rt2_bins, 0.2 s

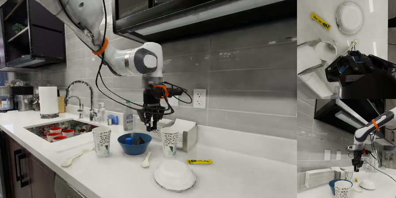R 649 44 156, 2 4 -100, -98 19 -1, 32. Camera 186 -356 342, 74 67 -10, 67 -74 0

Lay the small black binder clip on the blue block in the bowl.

0 128 148 130 128 128 128 254
